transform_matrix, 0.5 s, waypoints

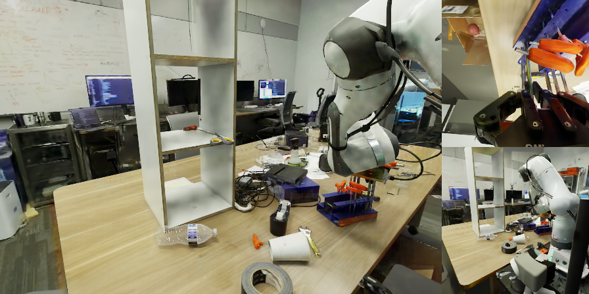R 395 -488 165, 1 -59 -80, 99 10 -6, 9. Camera 86 453 536, 78 -56 -28, -59 -81 0
matrix: -0.115 0.993 0.013 0.395 0.798 0.100 -0.595 -0.488 -0.592 -0.058 -0.804 0.165; gripper: 0.009

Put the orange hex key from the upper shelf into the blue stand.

matrix: -0.113 0.994 0.011 0.395 0.798 0.097 -0.595 -0.488 -0.592 -0.059 -0.804 0.157; gripper: 0.000
